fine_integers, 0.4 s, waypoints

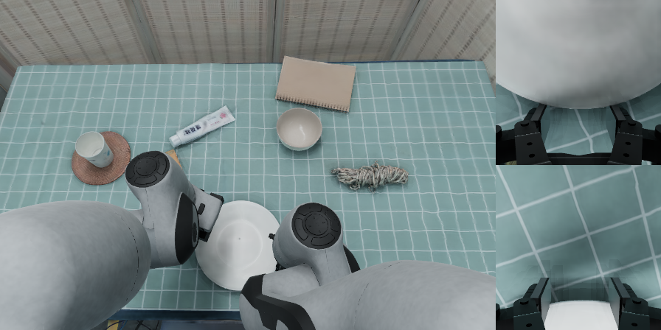R 343 -68 37, 1 7 -100, -97 26 1, 45. L 401 144 34, -3 -7 -100, -97 26 1, 45. Camera 213 -20 855, 40 6 -92, 9 -100 -3
34315,-6778,3743,-18868,24521,797,4491,40074,14435,3421,18729,-24459,556,4475

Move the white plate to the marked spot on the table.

34306,-5998,2560,-18795,24409,800,4500,39577,13763,2221,18646,-24443,607,4500
